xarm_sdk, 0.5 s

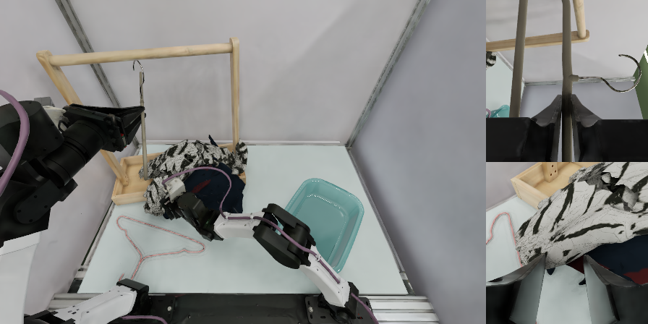R 327 266 123, 63 75 -18, 77 -64 0, 46. L 269 218 557, 98 -17 -7, 4 -18 98, 11. Camera -111 -7 825, 67 0 -74, 1 -100 0
right.set_servo_cartesian([327.1, 266.1, 122.8, 179.2, -79.5, 50.8])
right.set_gripper_position(447)
left.set_servo_cartesian([269.0, 218.4, 557.4, 93.9, -9.8, 79.8])
left.set_gripper_position(105)

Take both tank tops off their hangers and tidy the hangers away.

right.set_servo_cartesian([340.3, 272.3, 114.7, 176.5, -77.8, 53.4])
right.set_gripper_position(453)
left.set_servo_cartesian([269.0, 218.3, 557.3, 93.9, -9.8, 79.8])
left.set_gripper_position(0)
